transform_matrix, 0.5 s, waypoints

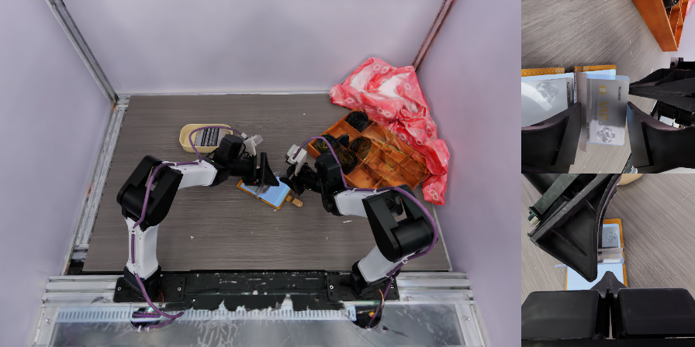R 328 -88 66, 50 78 -37, 84 -54 -2, 0. L 328 -49 41, 18 -83 -53, -35 -55 76, 56. Camera -158 -29 966, 49 1 -87, -1 -100 -2
right matrix: 0.216 0.839 0.500 0.328 0.297 -0.544 0.785 -0.088 0.930 -0.021 -0.367 0.066; gripper: 0.000
left matrix: 0.922 -0.345 0.176 0.328 -0.049 -0.553 -0.831 -0.049 0.384 0.758 -0.527 0.041; gripper: 0.056

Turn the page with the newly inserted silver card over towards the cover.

right matrix: 0.211 0.824 0.525 0.333 0.301 -0.566 0.767 -0.090 0.930 -0.004 -0.368 0.054
left matrix: 0.922 -0.346 0.175 0.327 -0.050 -0.553 -0.831 -0.048 0.384 0.758 -0.527 0.042; gripper: 0.054
